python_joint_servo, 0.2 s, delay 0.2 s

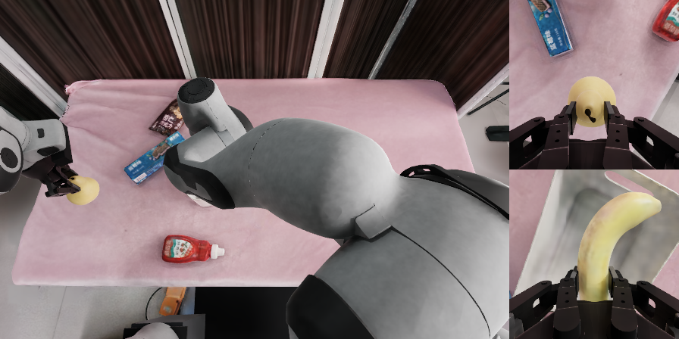R joints 31 16 2 -122 -1 137 43, 473 63 128, -1 -1 -100, -81 -59 2, 31. L joints 13 -17 9 -144 3 127 44, 398 413 235, -1 0 -100, -94 -35 1, 30. Camera 136 -40 864, 40 1 -92, -3 -100 -3
right.servo_j([0.545, 0.279, 0.038, -2.134, -0.018, 2.397, 0.751])
right.gripper.move(0.031)
left.servo_j([0.228, -0.294, 0.159, -2.519, 0.061, 2.224, 0.764])
left.gripper.move(0.030)

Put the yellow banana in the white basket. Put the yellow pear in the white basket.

right.servo_j([0.547, 0.458, 0.034, -2.144, -0.032, 2.603, 0.764])
right.gripper.move(0.000)
left.servo_j([0.228, -0.295, 0.159, -2.520, 0.061, 2.224, 0.764])
left.gripper.move(0.000)
